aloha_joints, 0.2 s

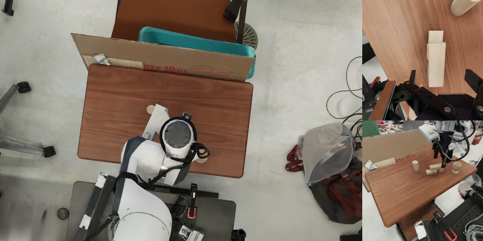R joints 10 23 -12 -127 8 150 95, 554 -30 57, 1 0 -100, 97 -24 1, 88. Camera 546 -41 1333, 4 1 -100, 17 -99 0
[0.173, 0.403, -0.217, -2.209, 0.148, 2.616, 1.658, 1.00]

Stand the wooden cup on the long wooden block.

[0.125, 0.262, -0.284, -2.337, 0.120, 2.593, 1.576, 1.00]
